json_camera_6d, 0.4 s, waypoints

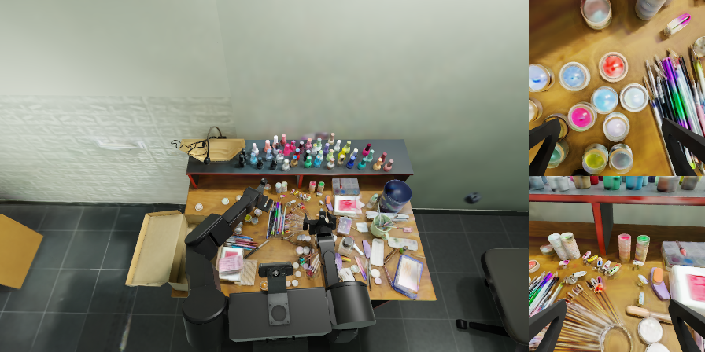R 243 180 1385, -6 -60 80, 100 -7 3, 99. L -27 132 1486, 15 28 95, 89 38 -26, 99. Camera 1403, -2 -52 -85
{"right": {"position": [0.243, 0.180, 1.385], "rotation": [-0.040, -0.797, -0.602, 0.997, -0.070, 0.026], "gripper": 0.099}, "left": {"position": [-0.027, 0.132, 1.486], "rotation": [0.428, -0.883, 0.191, 0.890, 0.376, -0.256], "gripper": 0.099}}

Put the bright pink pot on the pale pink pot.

{"right": {"position": [0.243, 0.180, 1.385], "rotation": [-0.040, -0.797, -0.602, 0.997, -0.070, 0.026], "gripper": 0.099}, "left": {"position": [-0.035, 0.137, 1.488], "rotation": [0.417, -0.882, 0.218, 0.899, 0.365, -0.241], "gripper": 0.099}}
